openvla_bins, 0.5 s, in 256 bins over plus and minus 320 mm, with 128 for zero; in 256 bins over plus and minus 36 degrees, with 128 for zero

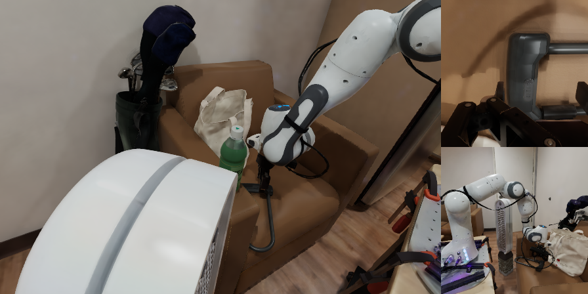R 164 153 910, -7 82 57, -6 57 -82, 79. Camera 483, 9 -80 -59

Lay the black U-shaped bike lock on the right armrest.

127 132 131 129 128 127 232
